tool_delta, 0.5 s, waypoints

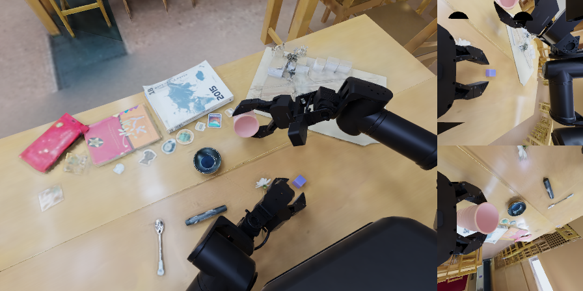R 69 641 386, -80 60 10, -51 -75 41, 77. L 222 690 182, 61 57 55, 68 -1 -74, 52. Camera 741, 0 90 43, 100 0 0

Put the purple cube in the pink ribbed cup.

R500500500500500500460 L502499546500500500499
